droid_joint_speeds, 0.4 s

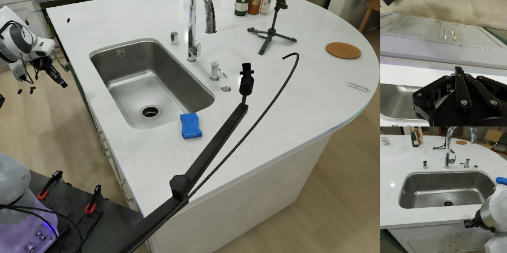R joints -4 -9 30 -138 -19 139 71, 479 187 890, 26 -17 -95, 53 85 0, 0. Camera -184 -617 1522, 67 24 -70, 34 -94 0

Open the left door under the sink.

[-0.05, 0.24, 0.04, -0.04, -0.42, 0.22, 0.41, 0.55]
